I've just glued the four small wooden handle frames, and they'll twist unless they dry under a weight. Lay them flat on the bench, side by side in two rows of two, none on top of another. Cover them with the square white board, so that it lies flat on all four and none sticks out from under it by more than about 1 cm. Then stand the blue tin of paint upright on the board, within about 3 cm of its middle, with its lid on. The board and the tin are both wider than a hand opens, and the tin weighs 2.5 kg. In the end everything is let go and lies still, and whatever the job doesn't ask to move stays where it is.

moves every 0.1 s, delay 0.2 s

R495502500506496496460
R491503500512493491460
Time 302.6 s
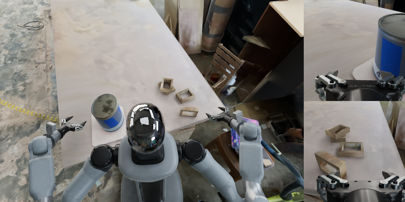C559 R600747378466559573589494546098e607713234 L380748361529557577594498466101e392709219

R486506498514492490460
R485505499514491490470
R486505499514491491482
R487504499515492491491
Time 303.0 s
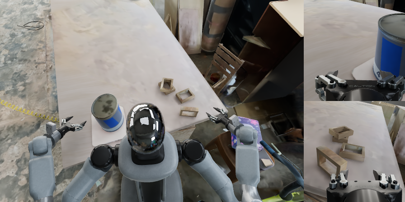C559 R596749378466551579581474552053e603716231 L380748361529557577594498466101e392709219

R487505499515492491500
R486505499514491491500e489510495
R487504499514492490500e491510496
R489505499514492490500
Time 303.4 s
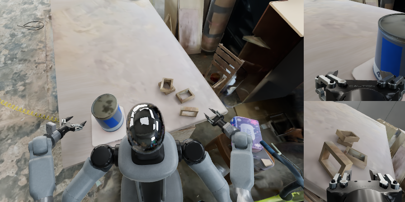C559 R590750378462539584569451554045e597721228 L380748361529557577594498466101e392709219

R488505499514492491500
R490505500515492491500
R490505500515492491500
R490505500514492491500
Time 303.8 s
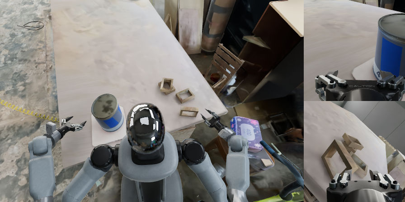C559 R585753377456526586550428548045e593728228 L380748361529557577594498466101e392709219

R490504500514492491500
R490504500515493491500e483534509
R490504500515493491500e479538511
R484504500514493492500
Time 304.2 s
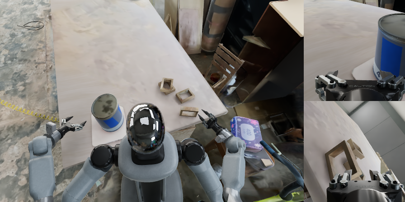C559 R581755376449518584535415539045e592733229 L380748361529557577594498466101e392709219

R494501501509495495500
R487510494510490492500e589374525
R482514491513487490500e566414534
R479513490514486489500e542454531
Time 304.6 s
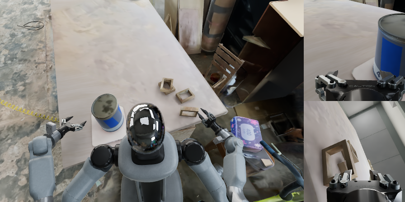C559 R580753379448511585524407527045e600724233 L380748361529557577594498466101e392709219

R482511491513488491500e524483523
R491509496508494494500
R498504500504498497500
R497501501504498497500e510489511
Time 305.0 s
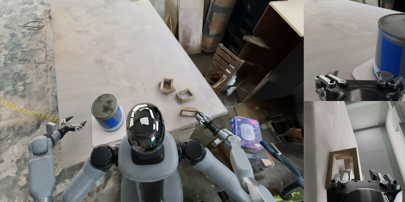C559 R574758376436505577507401512045e615709241 L380748361529557577594498466101e392709219

R496502499506497496500e514484515
R494505498505496496500
R496505498505497496500
R497503500505497496500e511489515
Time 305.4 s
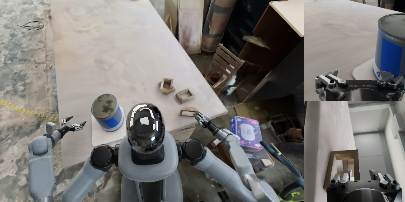C559 R572758376434503575502400506045e617707244 L380748361529557577594498466101e392709219

R499501501503498498500e511486514
R499504499
hold
hold
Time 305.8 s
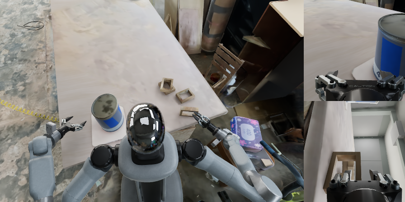C559 R571758376432501573499400501045e620705248 L380748361529557577594498466101e392709219

hold
R493502506
R486502512
R480501515e514491525
R480501515e516489528
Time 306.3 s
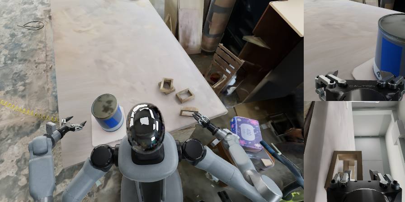C559 R570760379432502573498400501045e622704251 L380748361529557577594498466101e392709219

R481503512
R484503511
R490500507500500501460
R495499501500500501460
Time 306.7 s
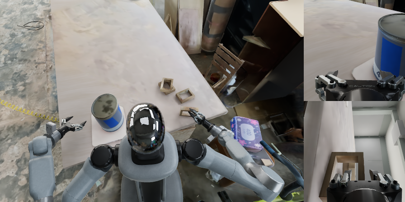C559 R563760385432502573498400501040e626703258 L380748361529557577594498466101e392709219

R499500500500500500466
R499500500500500500486e501497503
R499500500500500500486
R499501499500500500486
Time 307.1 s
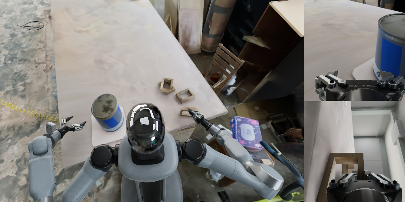C559 R562760385432501573499400500015e627703260 L380748361529557577594498466101e392709219

hold
hold
R499491500498500500490
R499481500497501501490
R499477501494504505490
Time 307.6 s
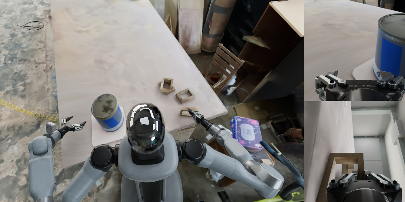C559 R562759385432503574499400503015e626702258 L380748361529557577594498466101e392709219

R497480502490507508490
R491484504487507509490e497481493
R486485507487507509490e500481499
R480488511487507508490
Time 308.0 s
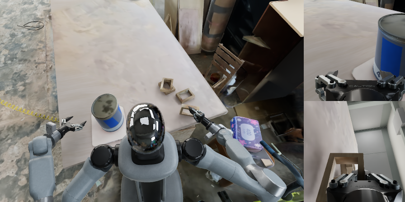C559 R562753387440508580511402519015e624698254 L380748361529557577594498466101e392709219

R476489514487507509490
R475490513487506509490
R477492512487506509490
R480494511487507509490
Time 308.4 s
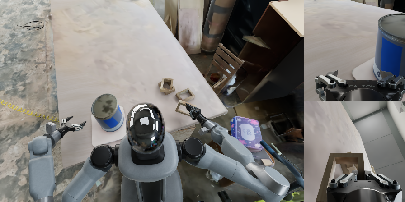C559 R555750392447516583525409534015e625695256 L380748361529557577594498466101e392709219

R480495511487507509490
R481497511487507509490
R481498512487507509490
R481501512487507508490
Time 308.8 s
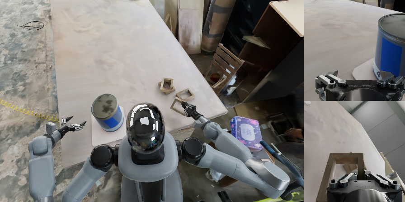C559 R548751398455529584544425549015e629695264 L380748361529557577594498466101e392709219

R481502512488507508490
R481504512488507509490
R482507512487507509490
R482511512487507508490
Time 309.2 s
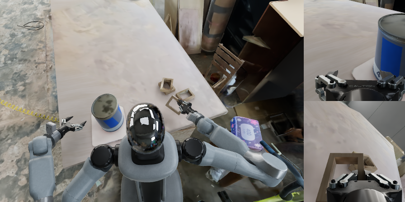C559 R543753402459538583557440556015e632697275 L380748361529557577594498466101e392709219

R483512512487507508490
R485513512487507508490
R488513514487508508490
R487516514487508508490
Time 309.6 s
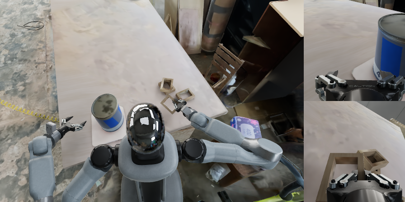C559 R535760407462551577572463559015e634696296 L380748361529557577594498466101e392709219

R485518515488508507490
R492510511493505504490
R494509509493504504490
R495511509489507507490
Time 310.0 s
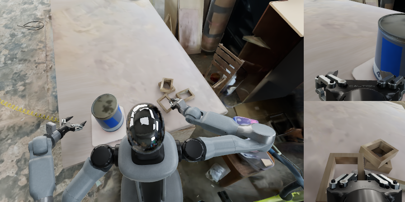C559 R530766410463558572579478558015e633694310 L380748361529557577594498466101e392709219

R496506509493505505490
R500506508493505504490
R500510505491506506490
R500506506494505504490
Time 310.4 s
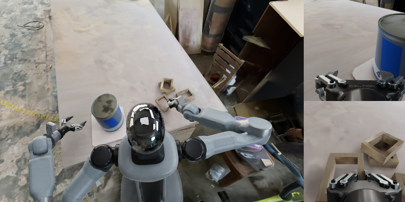C559 R528771412463565566585495553015e632693317 L380748361529557577594498466101e392709219

R502506505498503501490
R501505504
R501506503
R501506503
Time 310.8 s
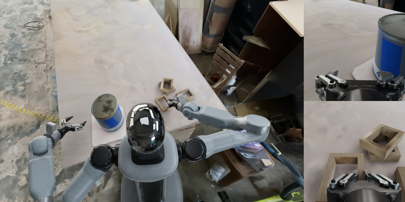C559 R528773413463567565586499550015e631693320 L380748361529557577594498466101e392709219

R501506503
R502506503
R502506503
R501504502
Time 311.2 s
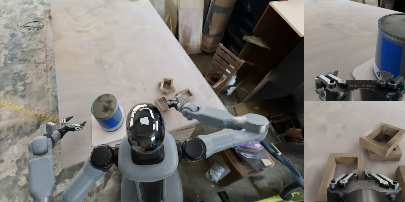C559 R528775413463567565586499550015e630693321 L380748361529557577594498466101e392709219

R501502502
R501500502
R501499502
R501499502
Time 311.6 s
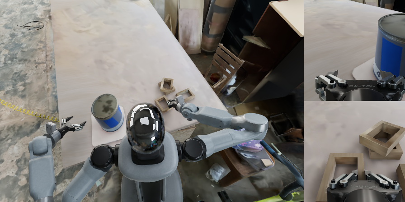C559 R528776414464567565587499550015e630693322 L380748361529557577594498466101e392709219

R501500502
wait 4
R500502501
R500505502
R500505502499500500517
R500503500499500500517
R500501499500500500515
R500501499500500500505
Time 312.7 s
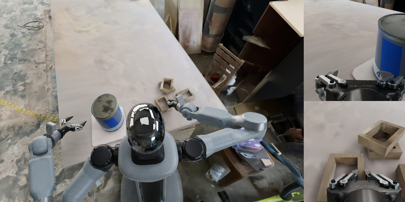C559 R528777415464567565587499550028e630694323 L380748361529557577594498466101e392709219

hold
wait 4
R502489495499499499500
R504478492499498499500
R503469500499492497514
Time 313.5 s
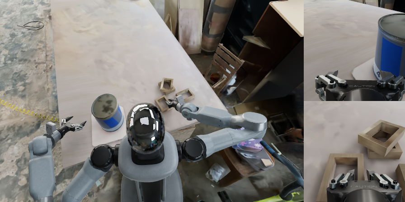C559 R529777413464569563587499550030e630693321 L380748361529557577594498466101e392709219

R502471505497486495514
R505468527498485494510
R506469542498486494500
R506472547498486493500
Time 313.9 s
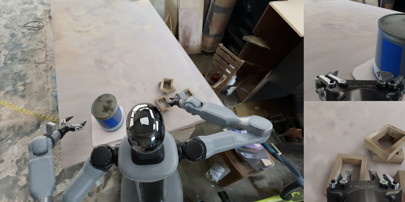C559 R529767413458574552576498565043e630691320 L380748361529557577594498466101e392709219

R506476543497485493500
R506484530498492496500e485473524
R506487531498492496500e480468526
R505491532496487493500
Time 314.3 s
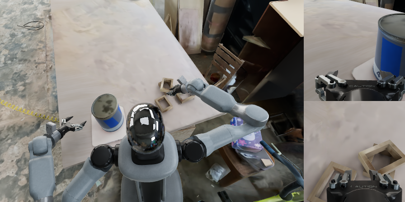C559 R529759427454579540562496579043e625683332 L380748361529557577594498466101e392709219

R506490532499491495500
R506493533499492496500
R505499533496488494500e461470536
R504497533497491495500e461470532
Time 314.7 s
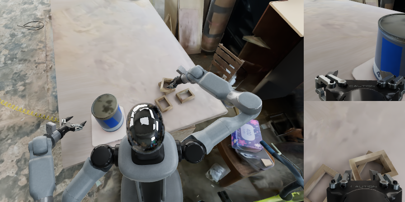C559 R530757437454585525544497590043e614672345 L380748361529557577594498466101e392709219

R509497535499493495500
R508500532498492495500
R505502531498492495500
R504501526499494496500
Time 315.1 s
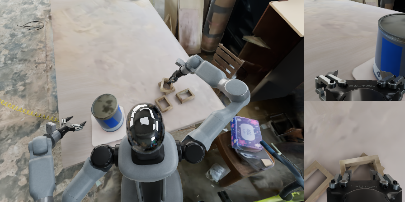C559 R530757448456589515531499595043e601666357 L380748361529557577594498466101e392709219

R505501521499495497500
R504501517499496498500
R504501515499497498500
R503502512499498498500
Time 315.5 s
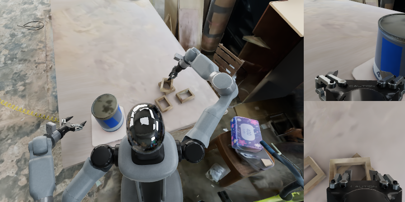C559 R531757454458590510524500597043e592667364 L380748361529557577594498466101e392709219

R502501510500498499500
R502501508500498499500
R502500507
R501500507500498499500
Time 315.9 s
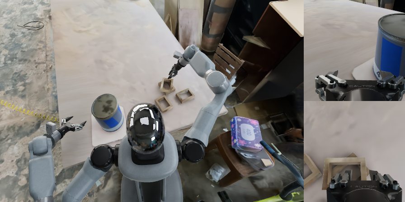C559 R532758458459591508521501598043e587669368 L380748361529557577594498466101e392709219

R502500507
R502501506500499499500
R502500504e492499503
R501500502
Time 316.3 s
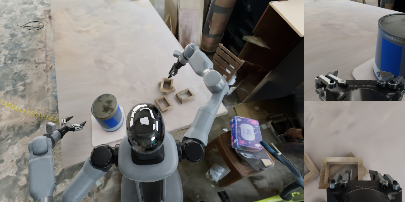C559 R532758460460591506518501598043e584670370 L380748361529557577594498466101e392709219

R501499501
R500497502
R500498501
hold
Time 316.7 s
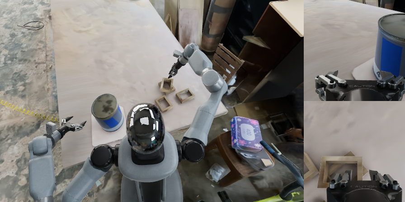C559 R532759460460592506518501598043e583670371 L380748361529557577594498466101e392709219

hold
hold
hold
R498510499
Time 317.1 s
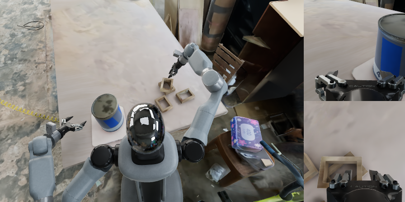C559 R532758460461592506518501598043e583670371 L380748361529557577594498466101e392709219

R496520497
R495526495
R495526495
R495522498
R495520499
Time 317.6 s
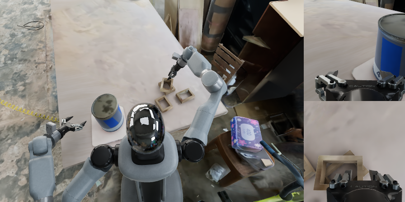C559 R531767460461592507518500598043e582673372 L380748361529557577594498466101e392709219

R496512499499500500460
R498504500500500500460
R499499501500500500467
R499499500500500500486
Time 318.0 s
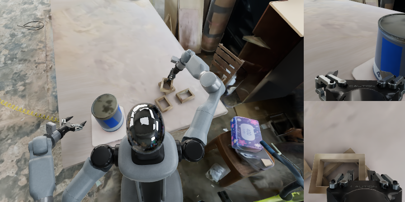C559 R530772459461592506518501598015e582675372 L380748361529557577594498466101e392709219

R500499500500500500486
R500499501500500500486
hold
hold
R500490500
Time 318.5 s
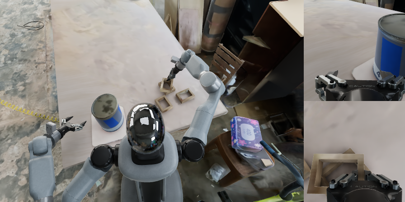C559 R530772459461592506518501598015e582675372 L380748361529557577594498466101e392709219

R500480500500498501490
R495477499501492501490
R492482499501487500490
R479492494500485500490
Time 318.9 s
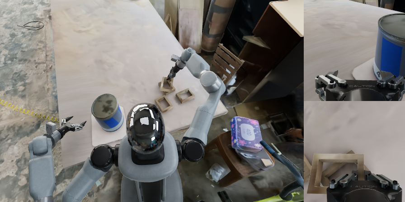C559 R529766459460592504513501599015e580674373 L380748361529557577594498466101e392709219

R470500492500486500490
R477505492500491500490
R477505492500490500490
R474506490500487500490
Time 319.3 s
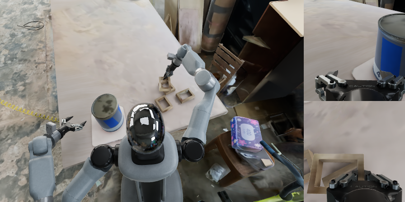C559 R519764455460592496493501600015e573674376 L380748361529557577594498466101e392709219

R474506491500489500490
R476506491500489500490
R474506490500486500490
R475505491500489501490
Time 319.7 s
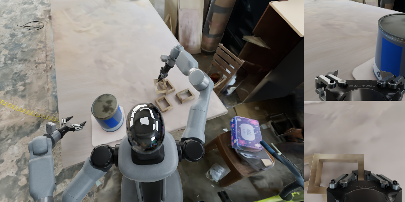C559 R509766452461592489476501597015e566677378 L380748361529557577594498466101e392709219

R477507492500491501490
R481507493500491500490
R476508491499490500490
R486505496500495500490
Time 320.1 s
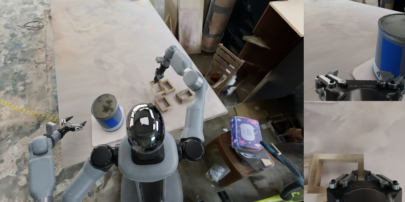C559 R501768448462591484463501593015e560679380 L380748361529557577594498466101e392709219

R496508499500495500490
R499511498500492500490
R497514498500491500490
R498508499500495500490
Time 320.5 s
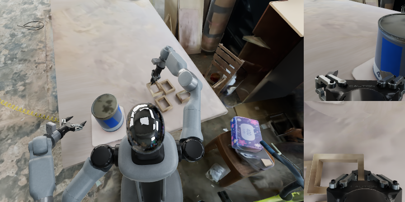C559 R497772447464591480453501588015e554683381 L380748361529557577594498466101e392709219

R500505501
R501505501
R501507500
R501507500
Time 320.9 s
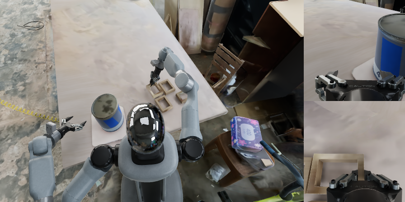C559 R496774446465591478449501586015e551686382 L380748361529557577594498466101e392709219

R502507499
R502507499
R502507498
R502506499
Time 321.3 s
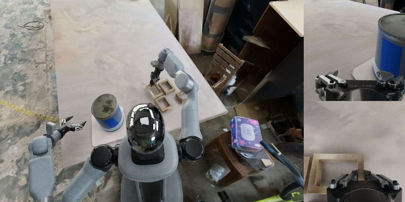C559 R496776446465591478450501586015e551687382 L380748361529557577594498466101e392709219

R502504499
R502502500
R502501500
R501502500
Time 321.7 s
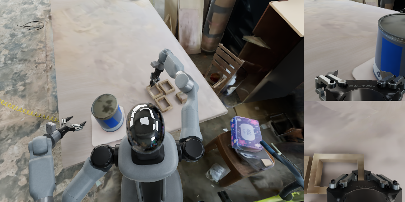C559 R496777446465591478450501586015e552688382 L380748361529557577594498466101e392709219

R502502500
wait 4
R502503498
R505507495501500501490
R504505495500500501517
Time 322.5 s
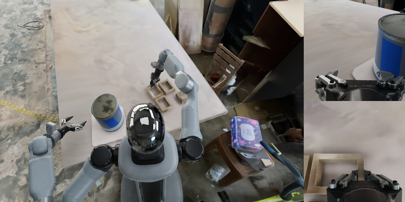C559 R497779446465591479450501586015e553687382 L380748361529557577594498466101e392709219

R501501496499500501517
R498500498500500500515
R498500499500500500505
R498500498
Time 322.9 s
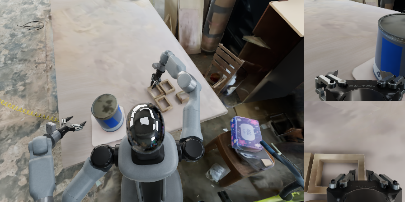C559 R498779445464591479450500587030e555687382 L380748361529557577594498466101e392709219

hold
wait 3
R501490501
R503479502
R515471503500500500514
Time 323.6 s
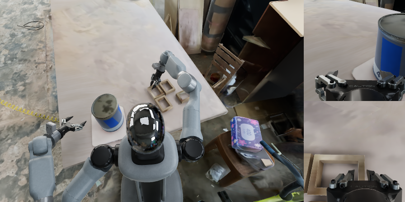C559 R498779444464591479450501586030e556685381 L380748361529557577594498466101e392709219

R526470502500501500514
R534481498500501500510
R535492494
R535499493
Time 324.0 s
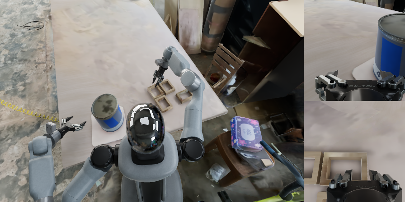C559 R506768445464591479451500587043e562680380 L380748361529557577594498466101e392709219

R535499493500501500500
R536498494
R536498493
R535498493
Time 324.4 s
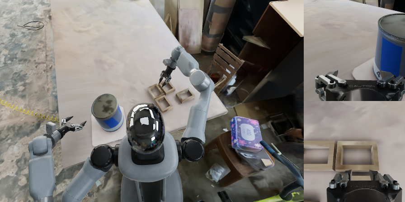C559 R521768442464591479452500587043e572676376 L380748361529557577594498466101e392709219

R535498493500501499500
R536498494e515490491
R535498494e513491492
R537498494
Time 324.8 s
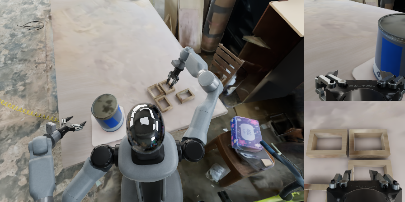C559 R534767439464591480452501588043e581674372 L380748361529557577594498466101e392709219

R536499494
R535499494499501499500
R530498495
R526498496
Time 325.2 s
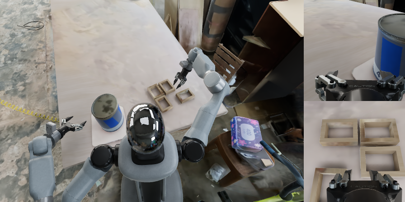C559 R548766436464591479453501588043e587672369 L380748361529557577594498466101e392709219

R522498498
R516499499e502494497
R513499499e500494498
R512499500
